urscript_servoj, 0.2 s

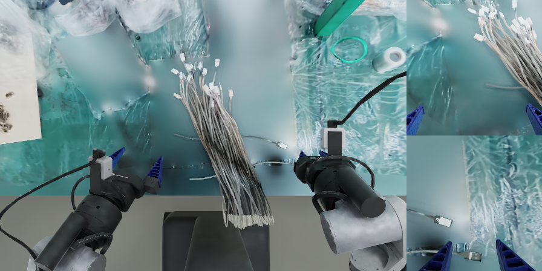R joints 6 -20 6 -140 -13 97 -73, 288 -246 101, 44 0 -90, 1 -100 0, 44. L joints 32 22 -8 -139 29 45 87, 286 169 114, 72 -34 -61, -20 -94 28, 103. Camera 299 2 851, 4 2 -100, -1 -100 -2
servoj([0.0984, -0.3446, 0.1114, -2.4361, -0.2273, 1.6976, -1.2797]) # right
rq_move(147) # right
servoj([0.5554, 0.3848, -0.1458, -2.4194, 0.5030, 0.7872, 1.5124]) # left
rq_move(0) # left

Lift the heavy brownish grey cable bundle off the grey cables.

servoj([-0.0635, -0.3330, 0.1069, -2.3293, -0.2551, 1.8407, -1.1515]) # right
servoj([0.6048, 0.4346, -0.1556, -2.4330, 0.6172, 0.7561, 1.5073]) # left
